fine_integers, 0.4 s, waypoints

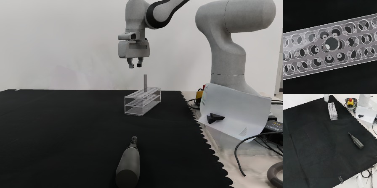R 344 -223 192, 0 0 -100, 51 86 0, 50. Camera 255 797 272, 6 -98 -21, -100 -6 0
34447,-22328,19159,8250,30309,-11,5034

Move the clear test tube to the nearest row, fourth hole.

33528,-21731,18763,7715,30517,-27,5073
